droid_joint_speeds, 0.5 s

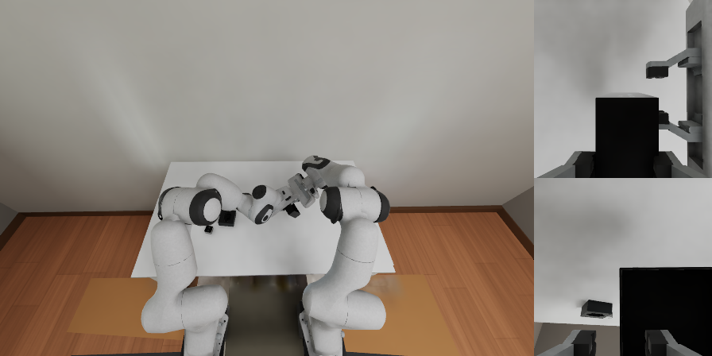R joints -11 39 7 -102 43 103 83, 559 -157 138, -34 75 -57, -91 -40 2, 33. L joints 9 37 -41 -129 22 185 -21, 497 -126 155, 23 -53 -82, 34 -74 58, 37. Camera -104 16 1154, 62 -3 -78, -2 -100 2

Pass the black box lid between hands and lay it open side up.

[0.02, 0.00, 0.01, -0.03, 0.02, 0.04, -0.01, 0.56, 0.00, -0.01, 0.00, 0.00, 0.00, 0.00, 0.00, 0.54]
